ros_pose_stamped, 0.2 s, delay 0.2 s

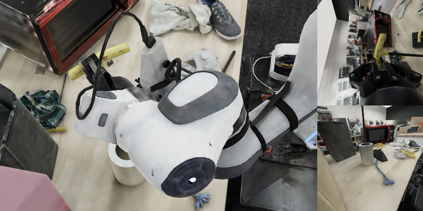R 601 265 462, 63 -68 -37, -35 18 -92, 21. Camera 393 650 1026, 9 -50 -86, -98 -18 -1
pose: {position: {x: 0.6008, y: 0.2652, z: 0.4618}, orientation: {x: -0.354, y: 0.748, z: -0.535, w: 0.169}}
gripper: {position: 0.0214}

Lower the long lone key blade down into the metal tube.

pose: {position: {x: 0.5945, y: 0.2688, z: 0.3921}, orientation: {x: -0.349, y: 0.746, z: -0.541, w: 0.168}}
gripper: {position: 0.0002}
